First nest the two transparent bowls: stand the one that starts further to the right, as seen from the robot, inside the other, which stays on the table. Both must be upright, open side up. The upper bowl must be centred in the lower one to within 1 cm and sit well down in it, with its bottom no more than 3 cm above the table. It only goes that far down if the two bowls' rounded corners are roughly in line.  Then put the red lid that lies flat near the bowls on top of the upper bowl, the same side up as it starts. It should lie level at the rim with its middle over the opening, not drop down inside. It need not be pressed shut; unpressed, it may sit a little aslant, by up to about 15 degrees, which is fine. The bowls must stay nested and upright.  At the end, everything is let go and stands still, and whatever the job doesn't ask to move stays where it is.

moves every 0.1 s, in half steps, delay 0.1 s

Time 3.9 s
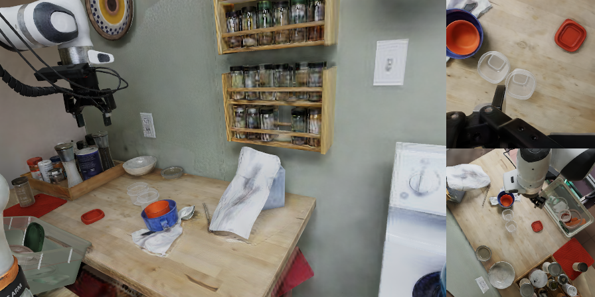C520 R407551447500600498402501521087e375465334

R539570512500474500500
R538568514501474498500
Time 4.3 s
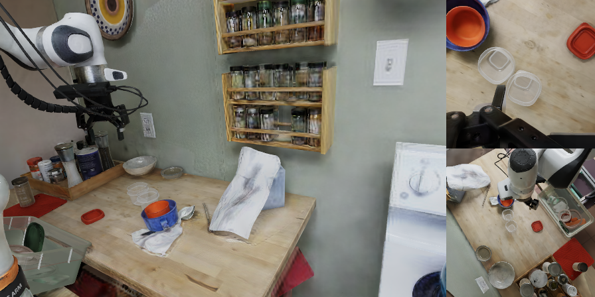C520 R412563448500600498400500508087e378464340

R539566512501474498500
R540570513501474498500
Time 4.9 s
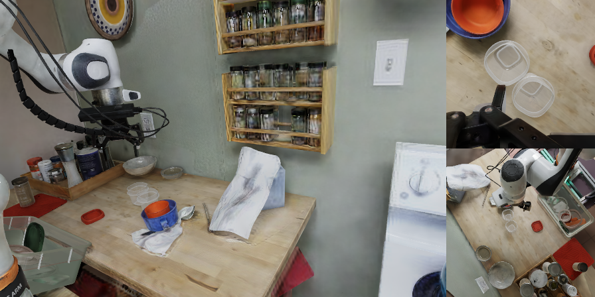C520 R420579451500600499401499489087e384463349

R541572515501468498500
R540566515501468498500
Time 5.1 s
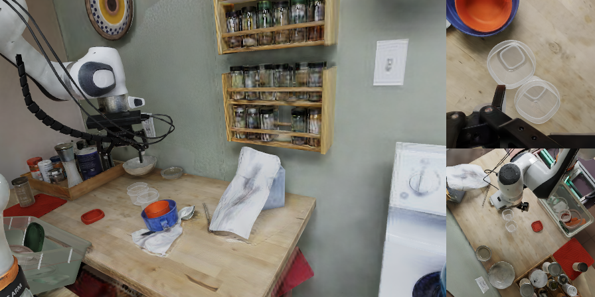C520 R422584452499600499401499483087e386463353

R540564513501464498500
R536556513501462498500
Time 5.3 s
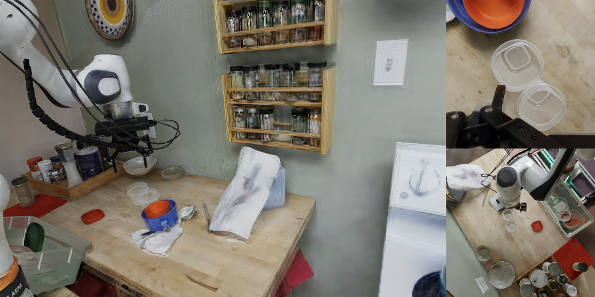C520 R425590453499600499403499474087e388464358

R531544510501466498500
R526536510501464498500
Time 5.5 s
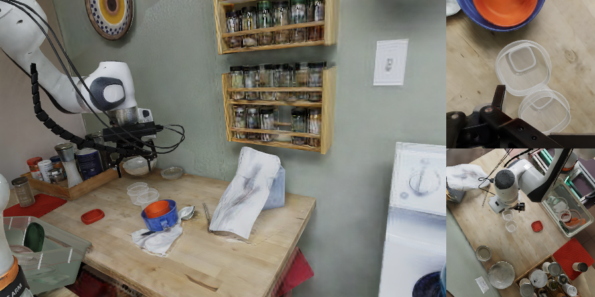C520 R426593453499600499405499467087e389464361

R523528511502464496500
R522520510504466497500
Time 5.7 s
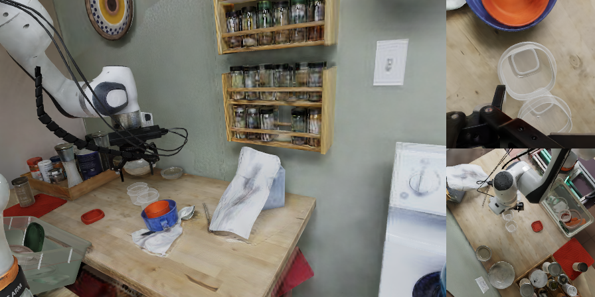C520 R427596453499600499408498460087e391464363

R522518510504466497500
R520516509503462499500
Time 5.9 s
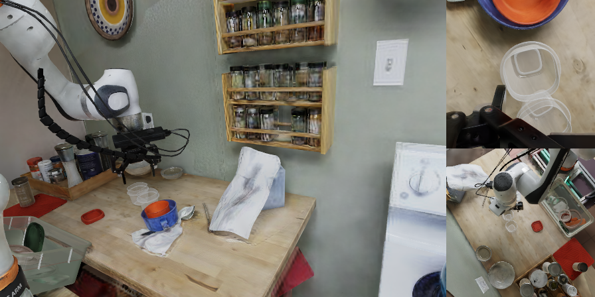C520 R428598453499600499412499453087e391465364

R518512509501466498500
R516514508501470498500
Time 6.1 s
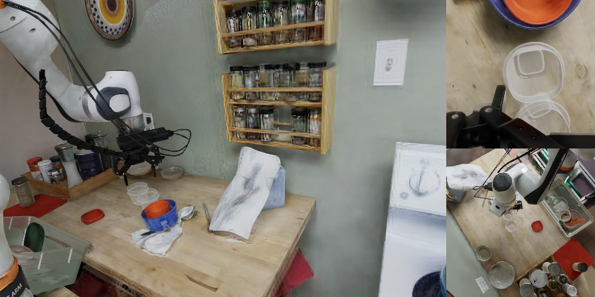C520 R429599454499600499416499445087e392465365

R517514510503474499500
R516512512503478499500
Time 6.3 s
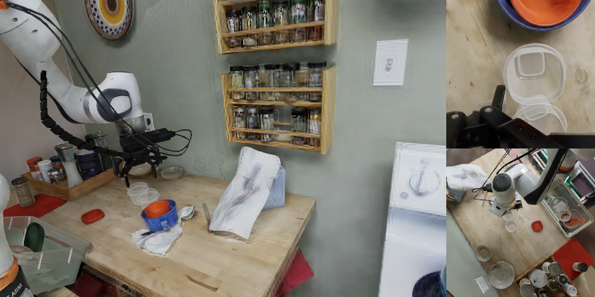C520 R429600454499600499421499438087e392465366

R515508511503486499500
R513504511503492499500
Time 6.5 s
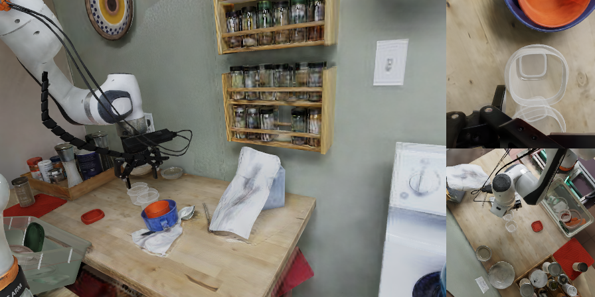C520 R430601454499600499423499436087e393465367

R511500510
R511498510
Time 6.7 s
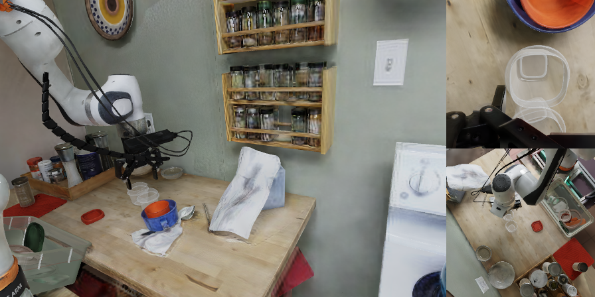C520 R430602454499600499424499435087e393466367

R509498509
R507498508
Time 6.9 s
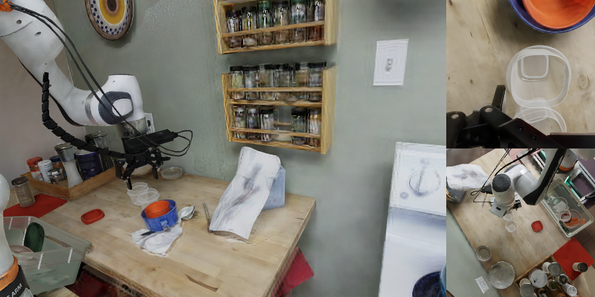C520 R431602454499600500425499434087e393466367

R505498507
R502498505
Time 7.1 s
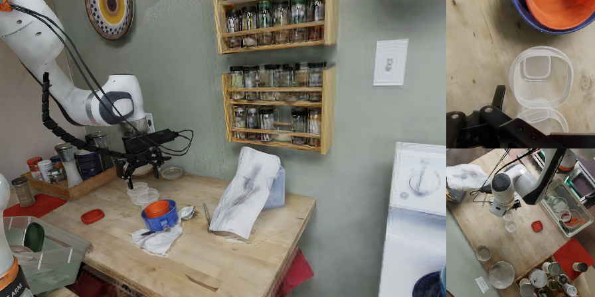C520 R431601454500600500425500434087e393466367

R500500504
hold
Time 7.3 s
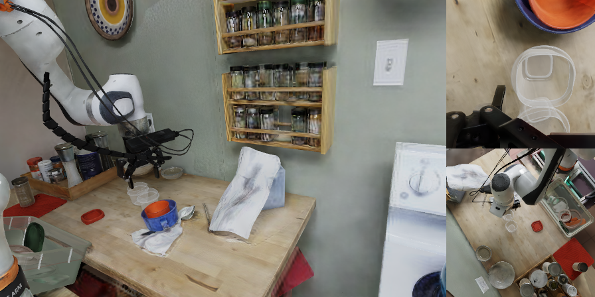C520 R431601455500600500425500434087e393466368

hold
hold
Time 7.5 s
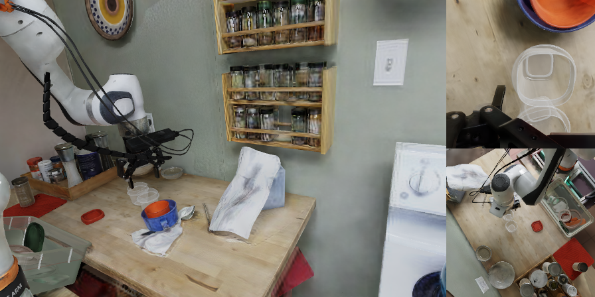C520 R431601455500600500425500433087e393466368

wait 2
R501514503
R500530504
R502542505
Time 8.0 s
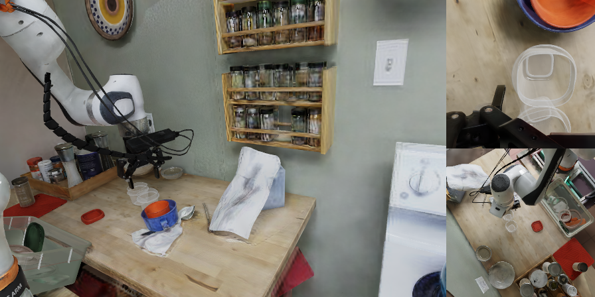C520 R431602455500600500425500433087e393466368

R500550504
R498544504
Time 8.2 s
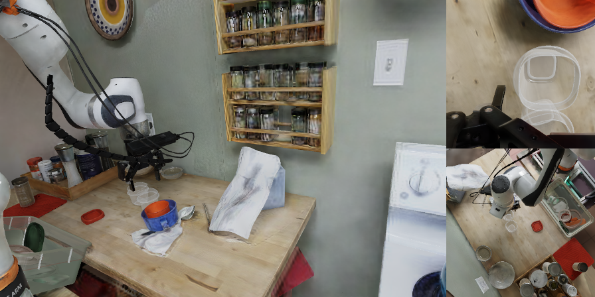C520 R432605455500600500425500433087e394466370

R499536502
R499524502
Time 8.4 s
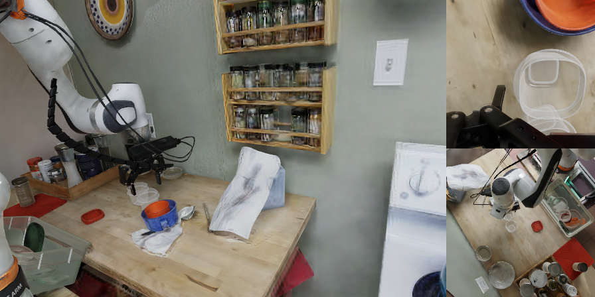C520 R432609455500600500425500433087e396468373

R498516504
R498510504
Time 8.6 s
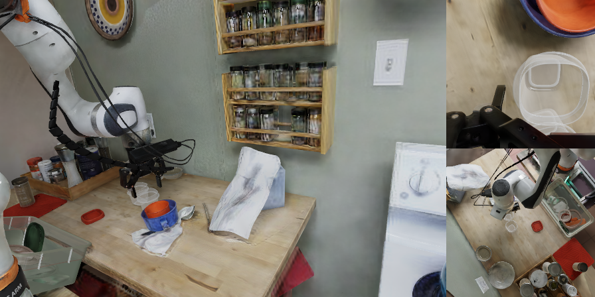C520 R432610455500600500425500433087e396468375

R498508504
R497504501
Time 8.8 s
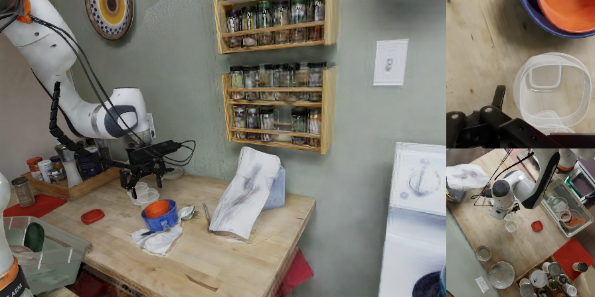C520 R432611455500600500425500433087e396468375

R497502501
R497502501500500500460
